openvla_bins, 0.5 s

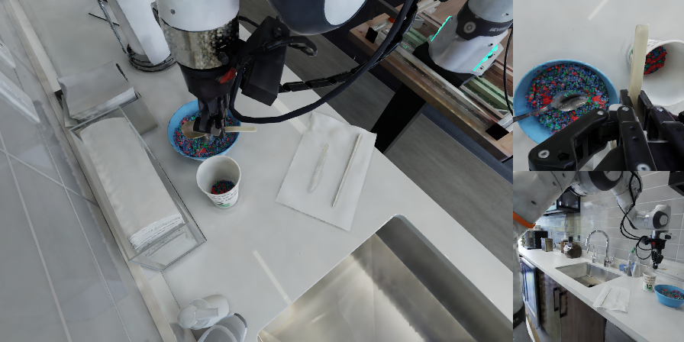R -68 -76 472, -2 47 88, -20 86 -46, 11. Camera 739, 0 -45 -90

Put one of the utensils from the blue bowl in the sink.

171 150 118 127 114 113 0
